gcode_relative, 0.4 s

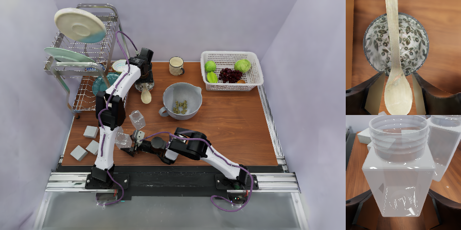R 185 245 35, 21 97 7, 98 -21 0, 57. L 522 158 111, 51 10 -85, 16 -99 -2, 42. Camera -160 5 965, 48 -1 -88, 0 -100 1

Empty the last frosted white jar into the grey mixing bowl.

T1 G91 G1 X0.3 Y-0.1 Z0.0 A0.0 B0.0 C0.0 S84.4
T2 G91 G1 X0.2 Y-0.6 Z0.1 A-0.1 B-0.2 C0.0 S42.0
